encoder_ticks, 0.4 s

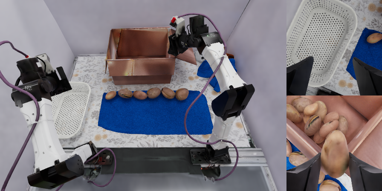R joints 15 114 123 -46 -22 -18, 494 -120 295, 62 55 -56, 68 -73 3, 42. L joints 23 64 83 -62 0 0, 249 410 303, 68 29 -68, 39 -92 0, 69. Camera -126 23 852, 51 2 -86, 0 -100 -2
2215,3346,3449,1519,1794,1847,42,2305,2776,2996,1340,2045,2050,69

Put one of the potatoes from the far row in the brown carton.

2268,3424,3515,1642,1882,1949,0,2305,2776,2996,1340,2045,2050,69
